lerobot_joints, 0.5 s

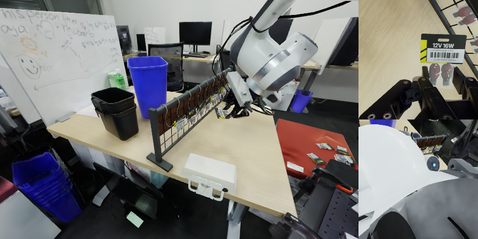R joints 76 31 -66 -140 109 158 28, 540 9 136, 52 5 -85, 80 -38 47, 37. Camera 229 513 460, 67 -51 -54, -61 -79 -1
{"j1.pos": 75.8, "j2.pos": 30.9, "j3.pos": -65.7, "j4.pos": -140.4, "j5.pos": 109.5, "j6.pos": 158.4, "j7.pos": 27.9, "grip.pos": 42}

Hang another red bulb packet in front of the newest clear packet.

{"j1.pos": 91.2, "j2.pos": 29.1, "j3.pos": -68.4, "j4.pos": -140.3, "j5.pos": 132.4, "j6.pos": 159.6, "j7.pos": 50.0, "grip.pos": 30}
